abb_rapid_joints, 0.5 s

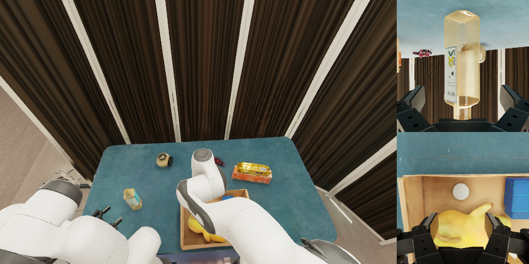R joints -4 -26 44 -151 23 129 -26, 309 0 214, 0 -1 -100, 5 -100 1, 55. L joints 57 13 24 -156 -64 95 -54, 237 442 131, 80 -55 -25, 57 82 0, 85. Camera -75 12 1107, 66 1 -75, 0 -100 -1
T_ROB_R: MoveAbsJ [-4.0,-26.4,43.7,-151.3,23.0,129.1,-26.3], vmax, fine, tool0;
T_ROB_R: g_MoveTo 55.0;
T_ROB_L: MoveAbsJ [56.8,12.9,24.2,-155.5,-63.9,94.6,-54.4], vmax, fine, tool0;
T_ROB_L: g_MoveTo 84.9;

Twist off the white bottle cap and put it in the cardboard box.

T_ROB_R: MoveAbsJ [-4.0,-25.7,43.6,-151.0,23.0,129.1,-26.3], vmax, fine, tool0;
T_ROB_R: g_MoveTo 55.3;
